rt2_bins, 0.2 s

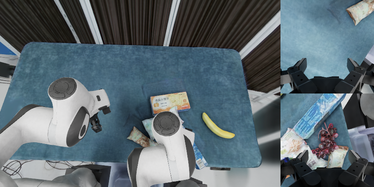R 219 -130 133, -4 -17 -98, -98 21 1, 85. L 287 195 173, 0 1 -100, -87 -50 -1, 85. Camera 145 -21 868, 37 5 -93, 11 -99 -1

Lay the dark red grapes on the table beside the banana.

0 129 126 129 126 128 129 0 128 128 128 128 128 128 0
